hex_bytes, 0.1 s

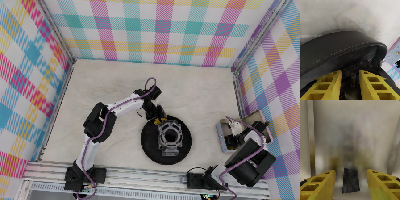R 466 981 283, 0 97 25, 98 -4 17, 44. L 79 935 378, 56 79 -27, 83 -50 25, 25. Camera 1000, 1 88 48, 100 -1 0

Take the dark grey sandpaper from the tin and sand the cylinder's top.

7FC8077FF7F57FF7F68618008087FF800800800BDE
